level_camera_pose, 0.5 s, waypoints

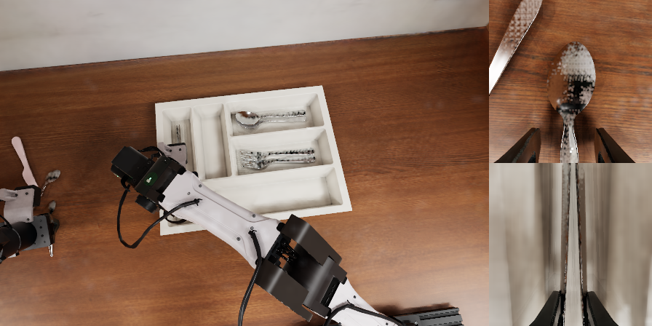R -140 713 178, -3 97 25, 99 0 13, 17. L -452 740 98, -7 94 33, 98 1 18, 36. Camera 756, 1 95 32, 100 -1 0
R465678295497597525599500513017 L387685274493594533598501518036

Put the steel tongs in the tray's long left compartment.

R465680294498597524599499513000 L387686275494594533598500518036
